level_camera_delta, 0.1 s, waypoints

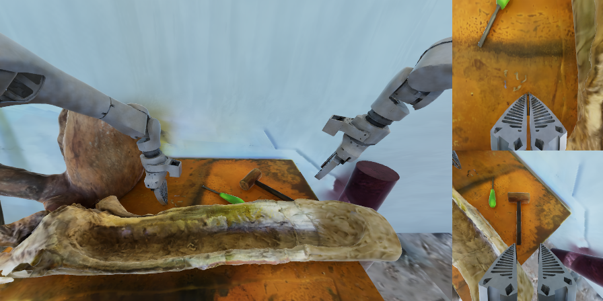R 364 375 499, -17 94 30, 66 -12 74, 60. L -260 545 503, 0 100 -1, -1 -1 -100, 3. Base. Camera 581, 0 50 87, 100 -1 0

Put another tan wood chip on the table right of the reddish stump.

R500500500500500501499 L499507500501501500497 B500500501
